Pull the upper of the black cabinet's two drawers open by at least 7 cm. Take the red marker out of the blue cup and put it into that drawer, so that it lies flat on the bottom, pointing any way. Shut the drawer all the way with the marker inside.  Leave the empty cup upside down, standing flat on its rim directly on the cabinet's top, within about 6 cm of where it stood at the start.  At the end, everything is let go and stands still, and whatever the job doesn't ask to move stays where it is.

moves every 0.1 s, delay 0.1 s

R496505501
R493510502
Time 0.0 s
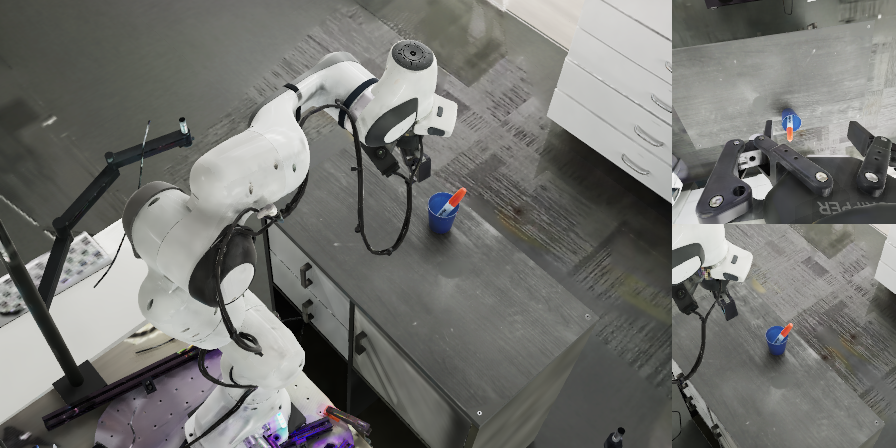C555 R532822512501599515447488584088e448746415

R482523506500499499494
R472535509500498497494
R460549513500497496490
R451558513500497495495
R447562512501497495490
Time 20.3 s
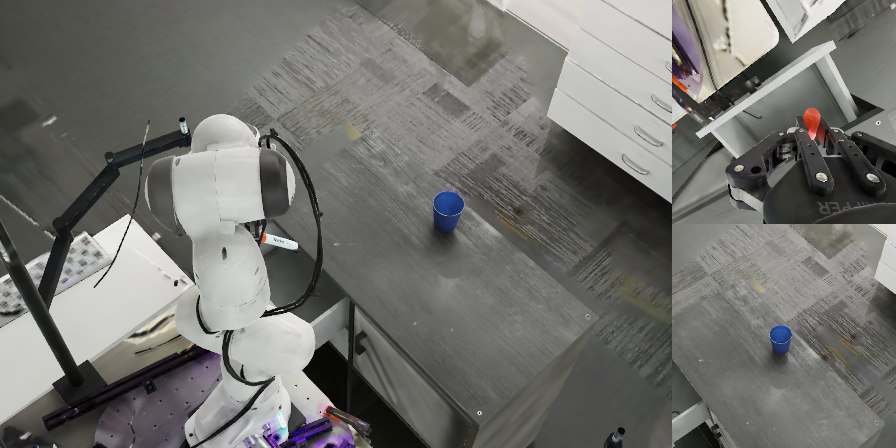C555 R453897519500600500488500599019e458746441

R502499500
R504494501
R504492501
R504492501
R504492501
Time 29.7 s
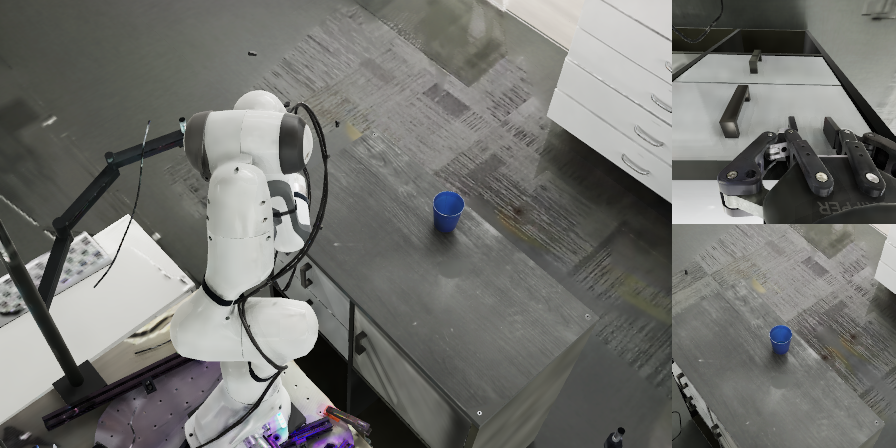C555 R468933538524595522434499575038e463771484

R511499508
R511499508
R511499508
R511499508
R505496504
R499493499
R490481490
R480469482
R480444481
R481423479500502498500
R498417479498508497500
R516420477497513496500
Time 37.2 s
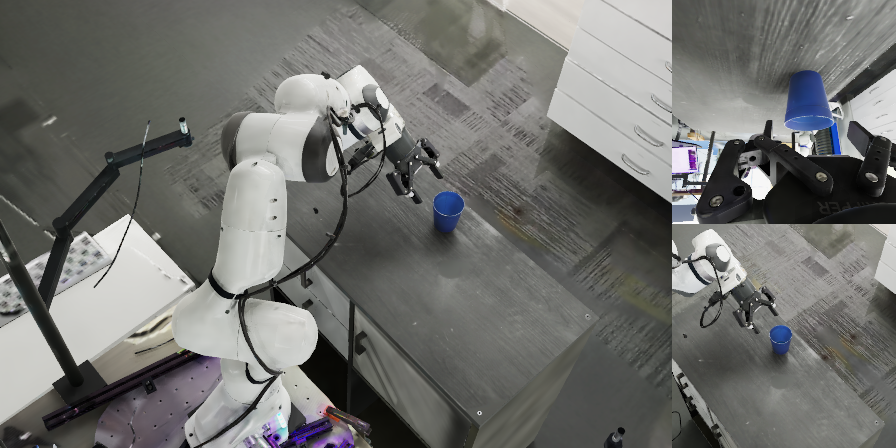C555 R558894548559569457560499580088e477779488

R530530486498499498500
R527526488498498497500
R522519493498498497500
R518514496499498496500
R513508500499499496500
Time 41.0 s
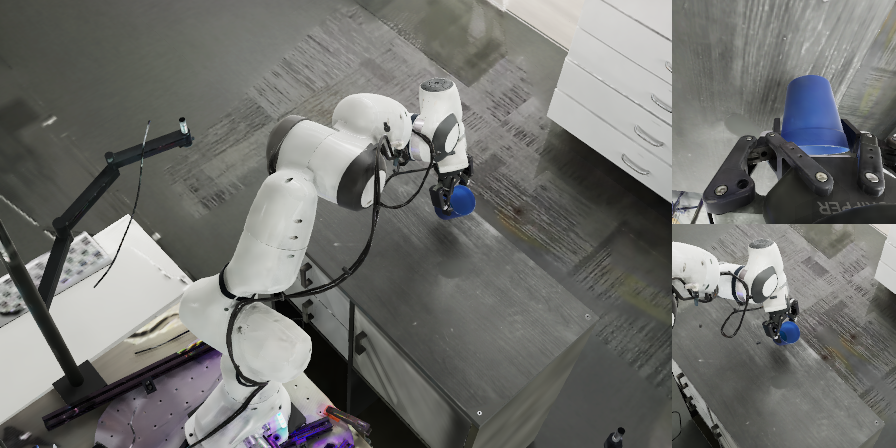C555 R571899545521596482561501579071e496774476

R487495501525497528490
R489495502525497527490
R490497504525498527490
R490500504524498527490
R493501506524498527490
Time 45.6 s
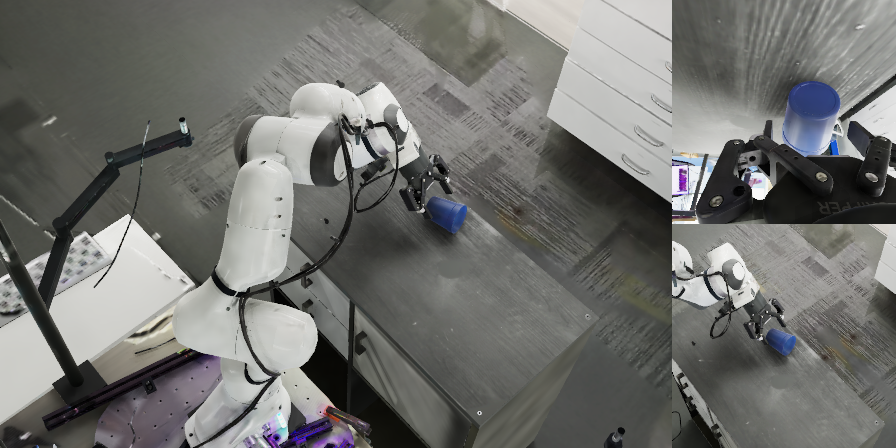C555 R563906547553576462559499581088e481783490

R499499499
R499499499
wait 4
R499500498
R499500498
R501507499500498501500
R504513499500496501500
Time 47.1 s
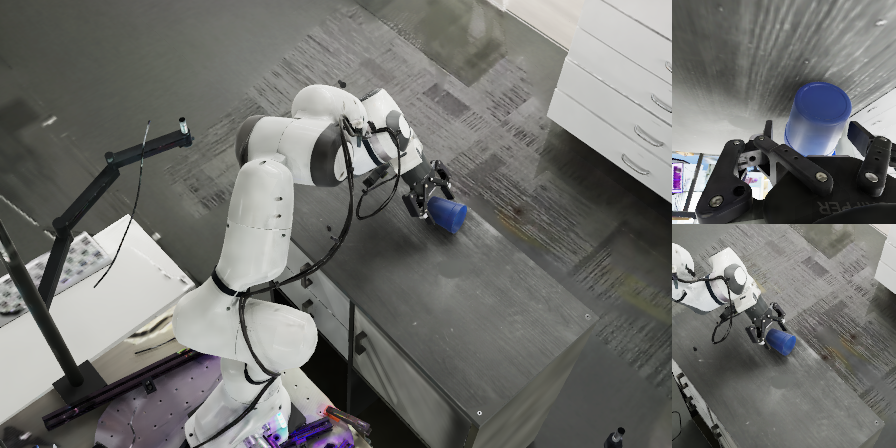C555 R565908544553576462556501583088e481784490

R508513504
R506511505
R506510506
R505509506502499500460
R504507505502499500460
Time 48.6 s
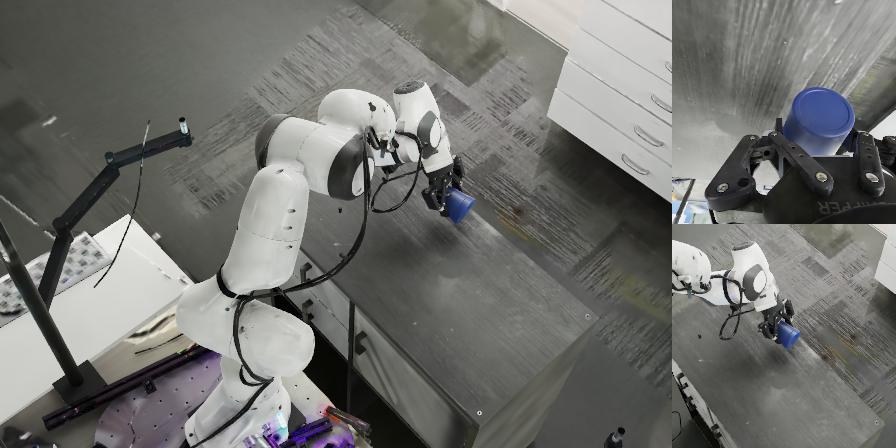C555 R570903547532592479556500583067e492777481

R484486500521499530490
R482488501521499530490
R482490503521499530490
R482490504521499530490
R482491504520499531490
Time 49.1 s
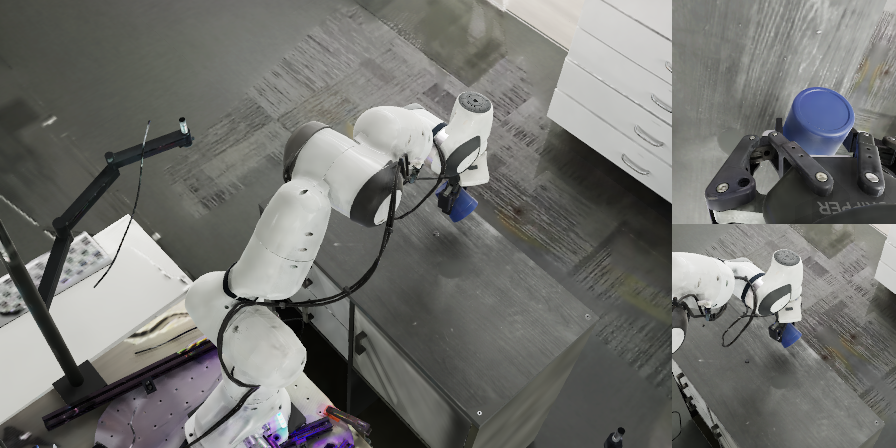C555 R569899546496600504556499583067e504773468

R484491507520499531490
R488493510521499531490
R491495512522499531490
R493497512522500532490
R495498512523500532490
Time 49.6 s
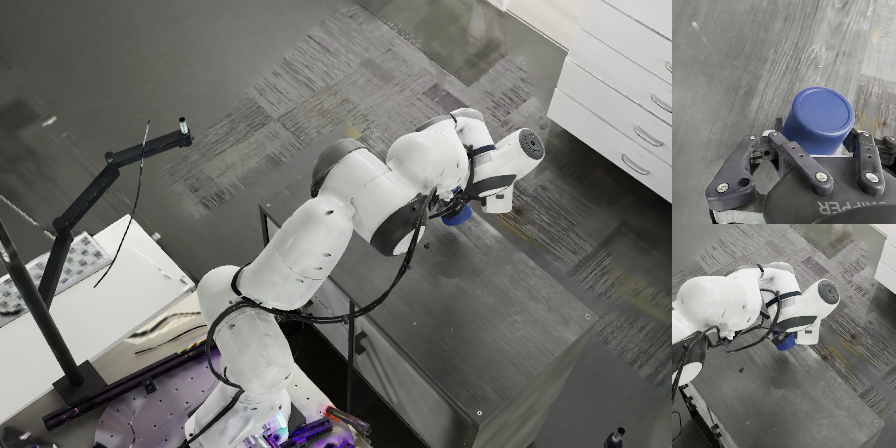C555 R566897544464590524556500583067e514776459

R496499513522500531490
R496500513522500529490
R496505514518500524490
R495508515514500518490
R495510516510500512490
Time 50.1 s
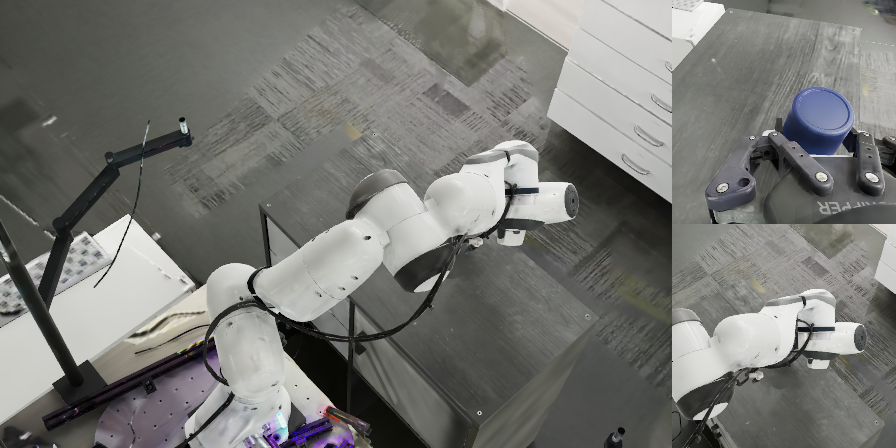C555 R565901542436564542556501583067e529791452

R494509516507500508490
R494505515505500506490
R495502513504500505490
R497500512504500504490
R497500511503500504490
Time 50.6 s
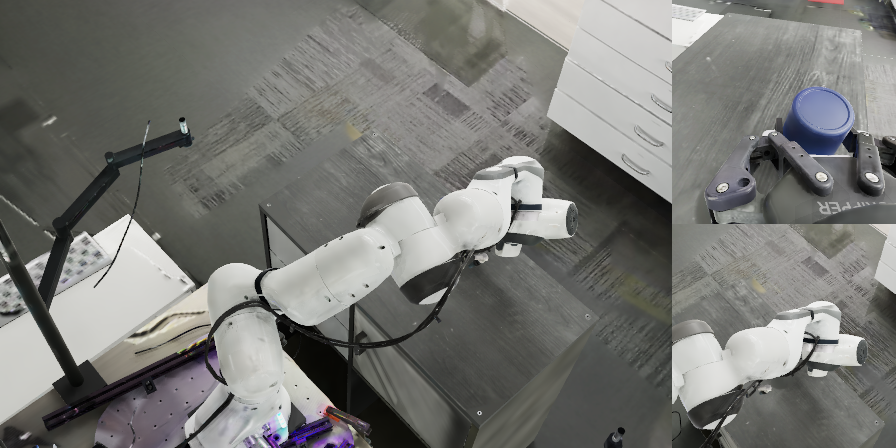C555 R564907544433558545556500583067e532799452

R497500510503500504490
R496501509502500504490
R496501509502500504490
R496501509502500503490
R496501509502500503490
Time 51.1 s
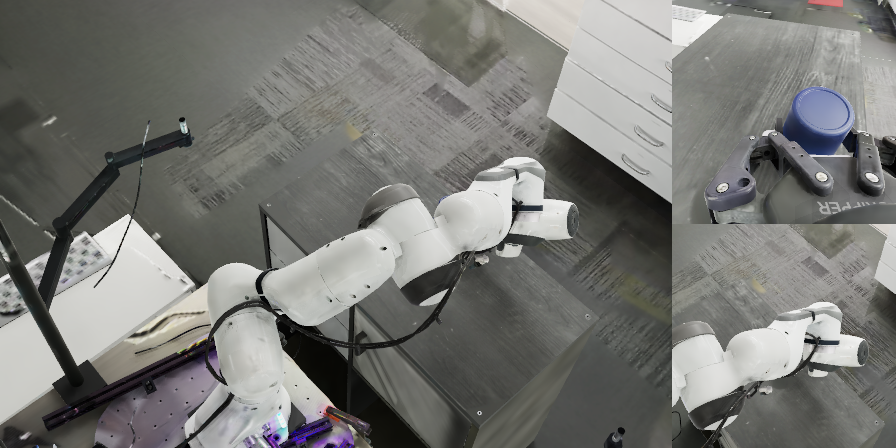C555 R564907544432558546556500583067e533800452

R496501508502500503490
R496501508502500503490
R496501507501500503490
R496501507
R496501506
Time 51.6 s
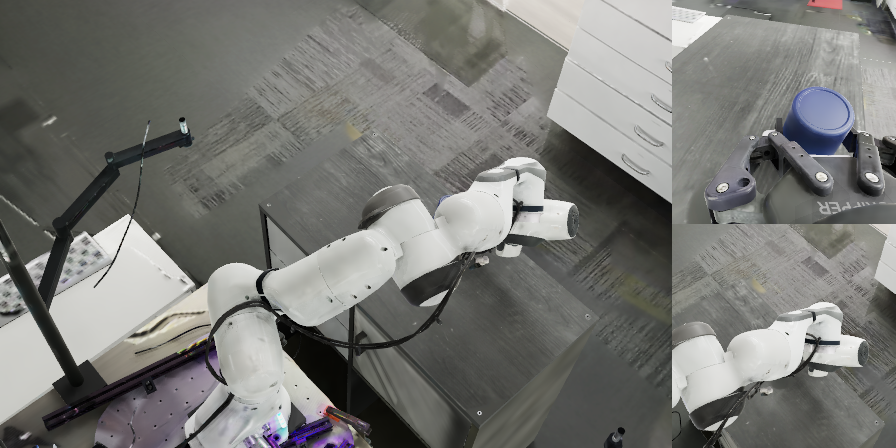C555 R564907545432557546556500583067e533801452

R496501505
R497501503
R499501501
hold
hold
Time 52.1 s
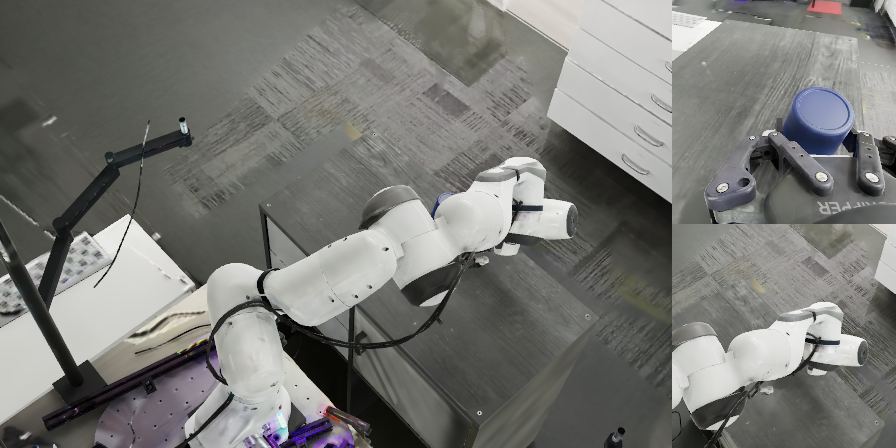C555 R563907547431555547556500583067e533803453

R500501498
R500501498
R500501498
R500501498
R500501498
R500501498
R500501498
R500503498
R500504498
R501504497500500500521
R502503497500500500521
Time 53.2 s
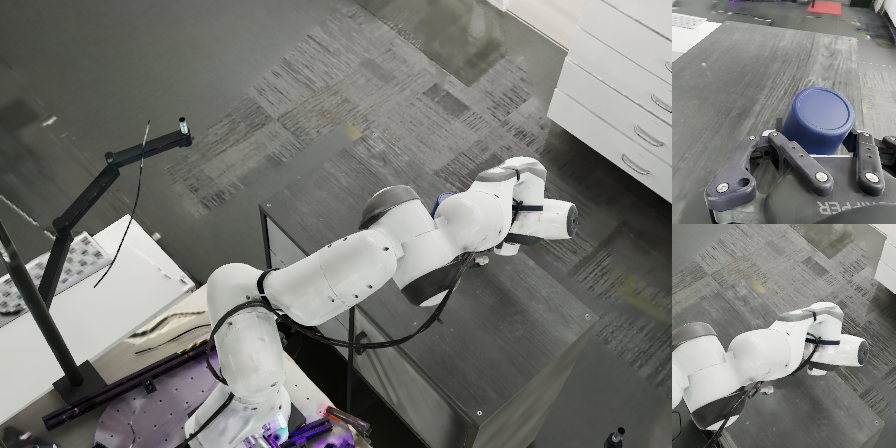C555 R563907547430555547556500583067e533803453

R504500495500500499521
R507494495501500499514
R515480493
R522470490
R526454486
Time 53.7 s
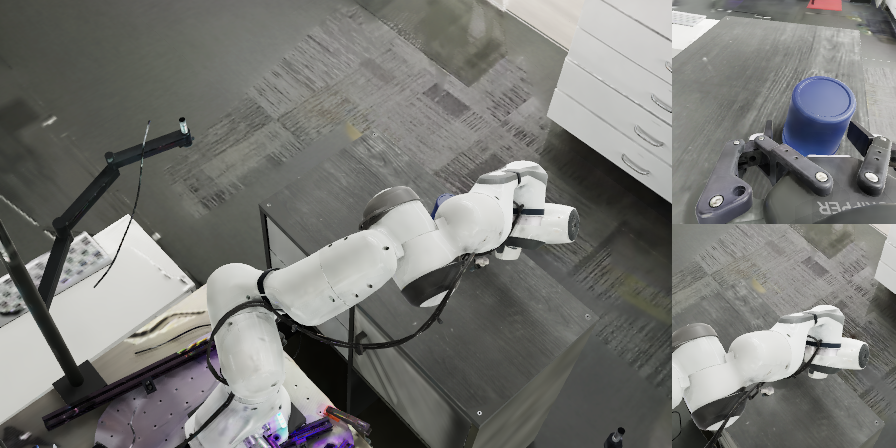C555 R565909545431556546557501582088e533803453

R527443482
R525431481
R521425481
R515434485
R509447488
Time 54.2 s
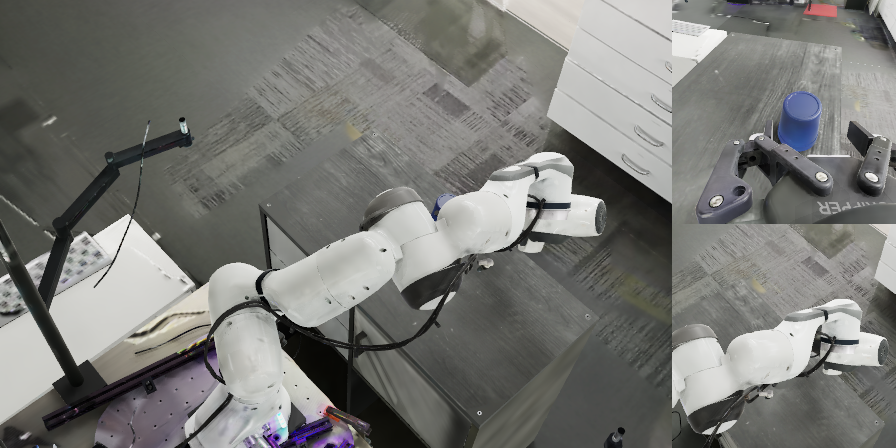C555 R574892540431554548557500582088e533799449

R503466492
R499480494
R498487495
R498489495
R498489495
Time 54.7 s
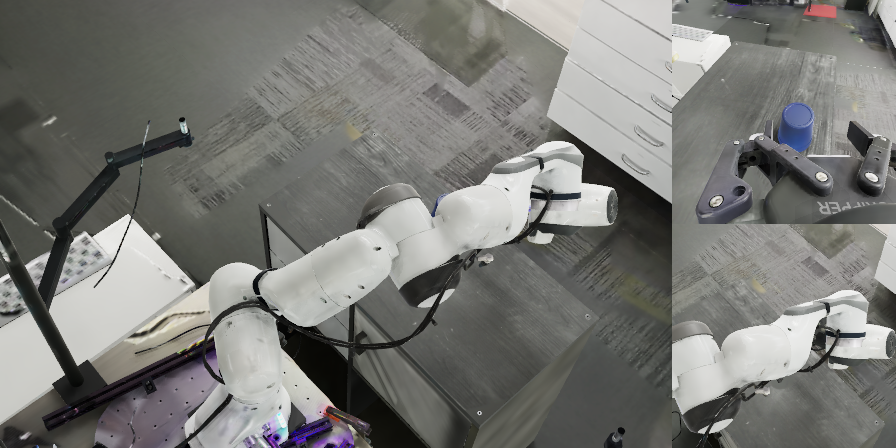C555 R576883539431555547557500582088e532795448

R498489495
R498490495
R499491496
R499494497
R498497498
R497500499
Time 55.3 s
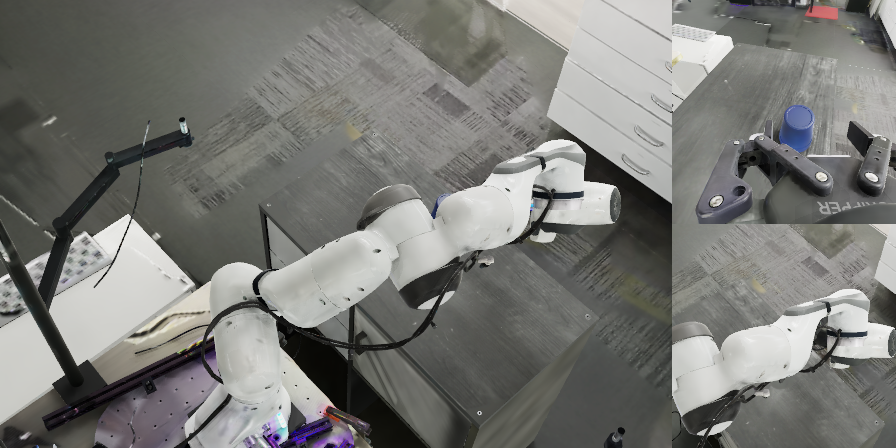C555 R577881538431555547556499583088e532794447

R496502500
R497502500
hold
hold
R502500500
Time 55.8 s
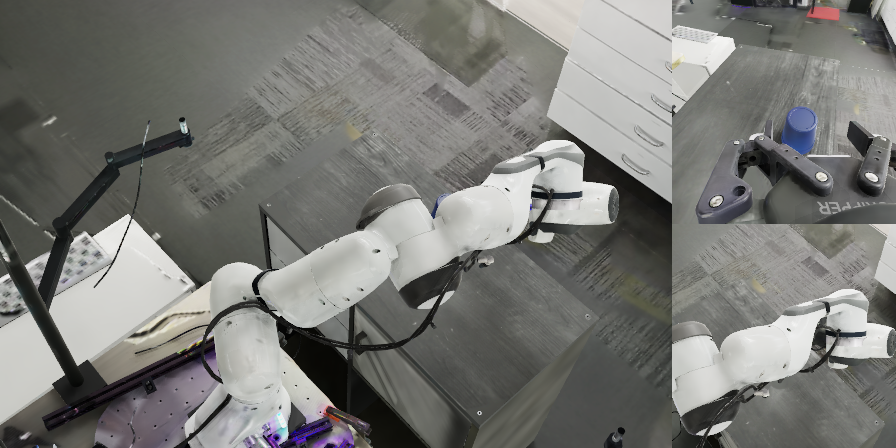C555 R575881538430555547556500583088e532794447

R502500501
R502501501
R502501501
R502502501
R501501501
hold
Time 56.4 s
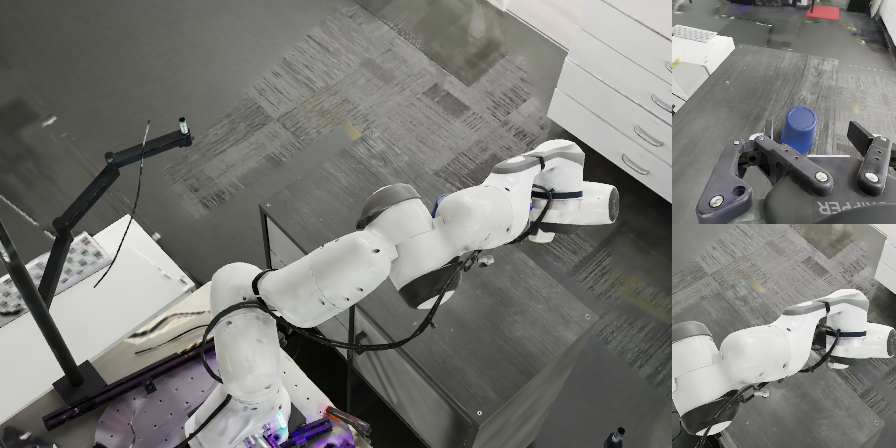C555 R576880538431555547556500583088e532794447

hold
hold
hold
hold
hold
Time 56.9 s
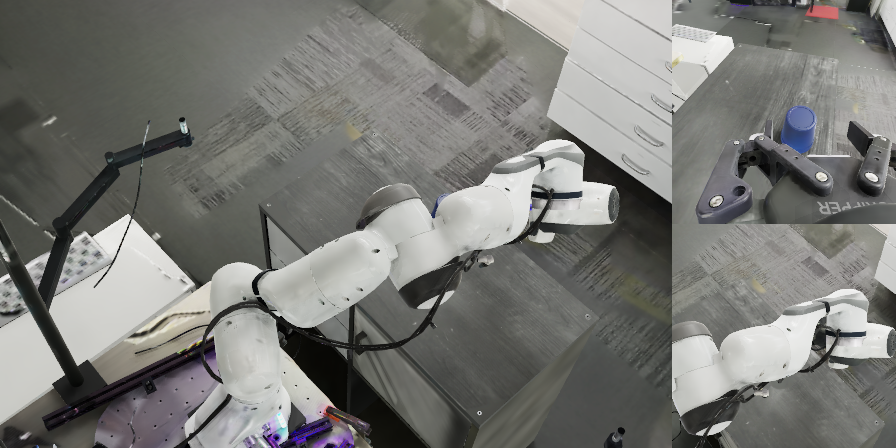C555 R576881538431555547556500583088e532794447

hold
hold
hold
hold
hold
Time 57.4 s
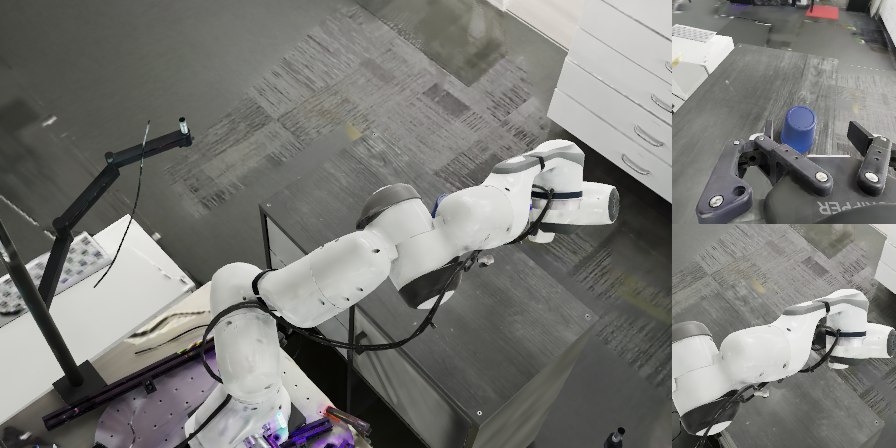C555 R576881538431555547556500583088e532794447

hold
hold
hold
hold
hold
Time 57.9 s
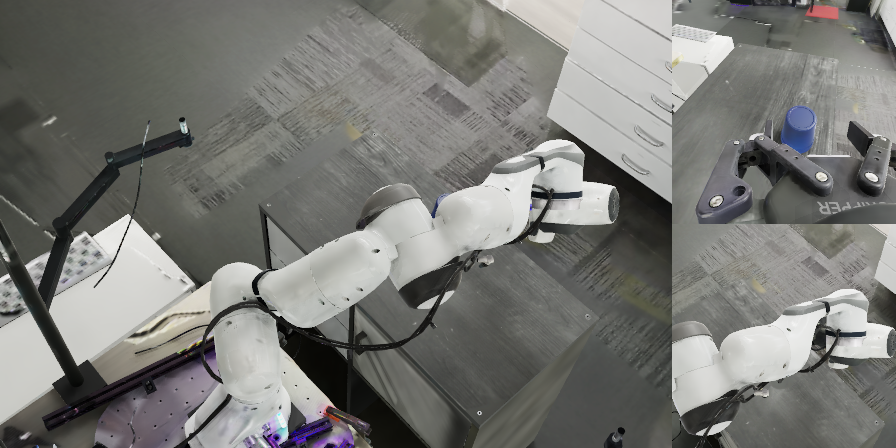C555 R576881538431555547556500583088e532794447

done
